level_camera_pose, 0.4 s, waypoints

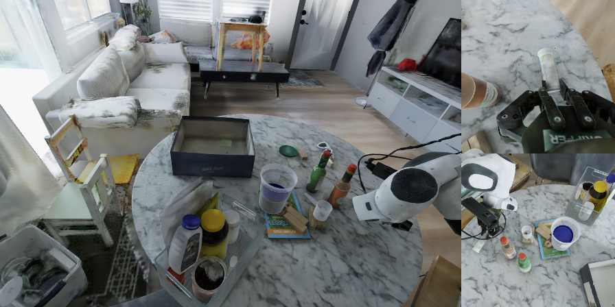R 520 561 438, 43 81 40, 69 -1 -72, 30. Camera 607, 5 61 79, 100 -8 0
R630640359543581540569499428030

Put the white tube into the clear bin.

R593619352524596512535503406000
